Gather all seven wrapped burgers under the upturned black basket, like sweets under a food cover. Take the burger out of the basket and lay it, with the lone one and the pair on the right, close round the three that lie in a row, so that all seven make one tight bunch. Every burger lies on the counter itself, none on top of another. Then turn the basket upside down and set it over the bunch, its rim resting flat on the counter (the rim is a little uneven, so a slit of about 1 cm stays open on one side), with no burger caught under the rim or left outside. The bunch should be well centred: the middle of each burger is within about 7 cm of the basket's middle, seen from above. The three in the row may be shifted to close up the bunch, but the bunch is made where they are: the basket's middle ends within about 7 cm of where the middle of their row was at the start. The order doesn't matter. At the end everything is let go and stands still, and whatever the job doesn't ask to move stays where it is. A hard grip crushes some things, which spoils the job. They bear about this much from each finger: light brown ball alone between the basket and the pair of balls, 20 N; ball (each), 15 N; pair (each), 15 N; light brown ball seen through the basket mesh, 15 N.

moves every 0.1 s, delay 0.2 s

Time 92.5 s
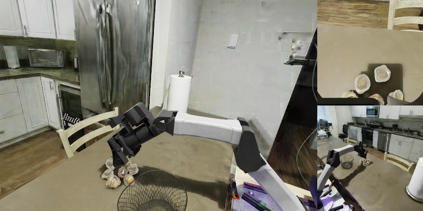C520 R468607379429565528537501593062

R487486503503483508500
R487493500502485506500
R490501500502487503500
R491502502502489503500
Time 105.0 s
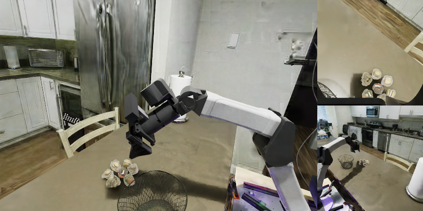C520 R483584356425565507484471594056

R538511479512490483500
R541513478512490482500
R538513482511491483500
R538511479512490483495
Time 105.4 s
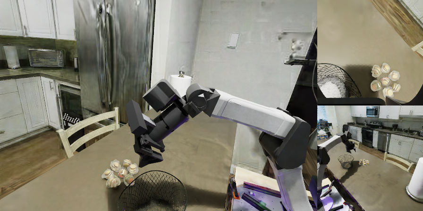C520 R492585348432573506470464589056

R539511478513490482495
R537511482512491483500
R539512480512491482500
R541513480513491482500
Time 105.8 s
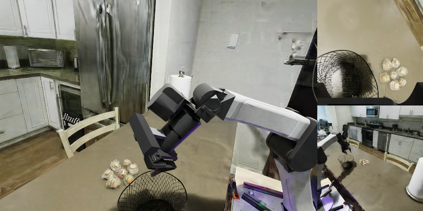C520 R500585339439579507458461582049

R539513483512491483500
R538514483512491484496
R534514487511492486500
R531513490511493487500
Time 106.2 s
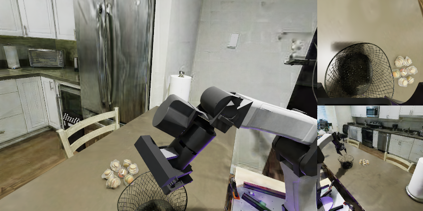C520 R510587330448585508445459573051

R526511492510494488500
R521509495508496490500
R519508498507497491500
R517509500506497491500
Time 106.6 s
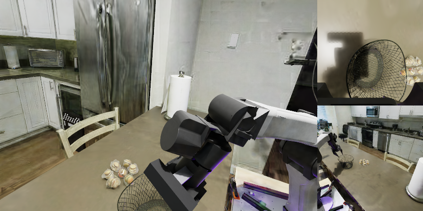C520 R517590325455588511436459566046

R516508500506497492500
R515506499506497493500
R515506499505497493500
R515506499505497493500
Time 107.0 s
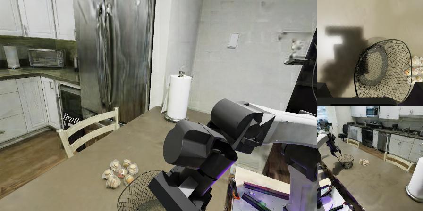C520 R520591323458590513433460562046

R514505501505498494500
R511504503504499494500
R509504504503499495500
R508503504503500495500
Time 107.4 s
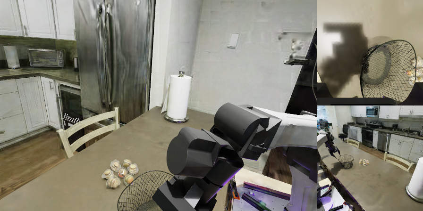C520 R522592321460590514430460560046

R507503504503500496500
R507503504503500496500
R505503503502500496500
R504503502501500497500
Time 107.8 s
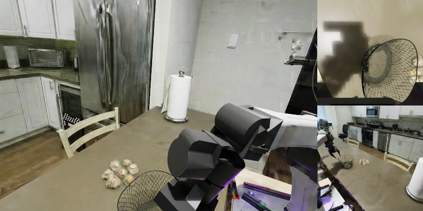C520 R523592322461591516430460559046

R502502501
R499502500
R498502500
R498502500
